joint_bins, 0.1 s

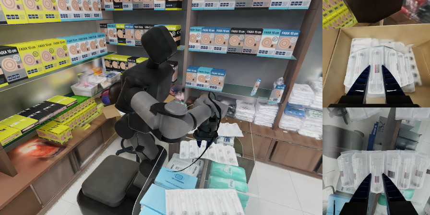R joints -81 -55 71 -107 89 -75 55, 340 -79 44, -5 20 -98, 97 24 0, 29. L joints 40 6 76 -46 -148 -25 -121, -470 543 -176, -48 44 -76, 68 73 0, 31. Camera 378 -844 693, -31 82 -48, 94 35 0

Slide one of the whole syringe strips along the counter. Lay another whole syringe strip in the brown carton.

127 129 128 129 128 128 128 0 127 129 128 130 128 129 128 0
